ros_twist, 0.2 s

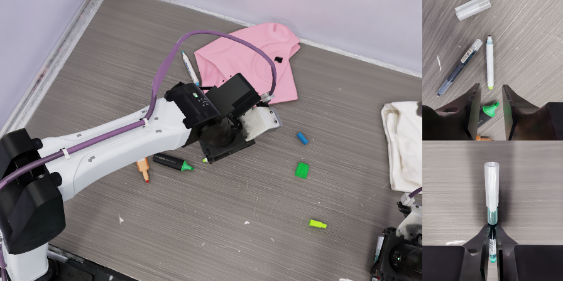R 246 -344 17, 17 0 -99, 1 -100 0, 9. L 368 48 62, 23 -25 -94, -76 -64 -1, 26. Camera 148 -16 740, 32 12 -94, 34 -94 -1

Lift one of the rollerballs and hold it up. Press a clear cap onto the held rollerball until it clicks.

right_twist: {linear: {x: 0.000, y: 0.000, z: 0.000}, angular: {x: 0.00, y: 0.00, z: 0.00}}
right_gripper: {position: 0.021}
left_twist: {linear: {x: 0.001, y: -0.002, z: -0.001}, angular: {x: 0.00, y: 0.00, z: 0.00}}
left_gripper: {position: 0.025}
